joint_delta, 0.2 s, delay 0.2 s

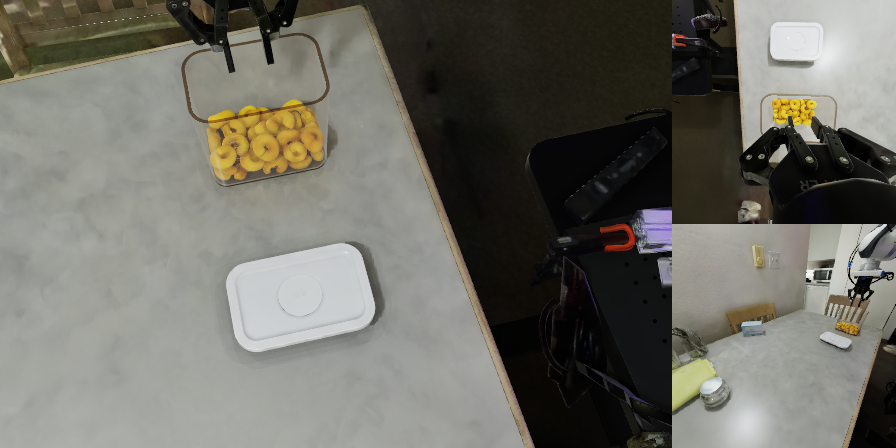R joints -30 27 -11 -98 16 115 42, 507 -359 189, -1 23 -97, 100 -2 -2, 38. Camera 554 161 819, -12 -43 -90, -96 27 0

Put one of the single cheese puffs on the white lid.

R505515502481507536497499
